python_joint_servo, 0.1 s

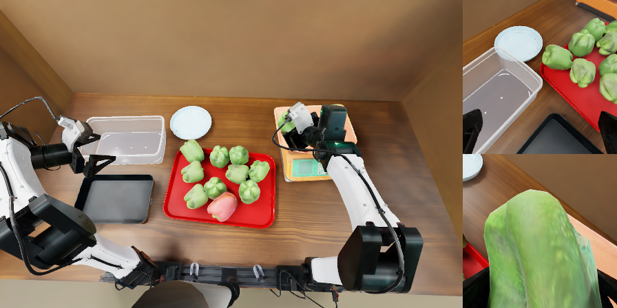R joints -1 88 67 -19 -18 -36, 443 -204 222, 73 31 -61, 56 -78 27, 73. L joints 46 102 99 -90 53 94, 318 375 272, 54 -60 -59, -73 -69 3, 96. Camera -4 -12 845, 48 2 -88, 3 -100 0
right.servo_j([-0.021, 1.543, 1.176, -0.324, -0.310, -0.626])
right.gripper.move(0.073)
left.servo_j([0.806, 1.779, 1.720, -1.578, 0.932, 1.640])
left.gripper.move(0.096)

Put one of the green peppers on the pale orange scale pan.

right.servo_j([-0.186, 1.662, 1.342, -0.372, -0.273, -0.618])
right.gripper.move(0.067)
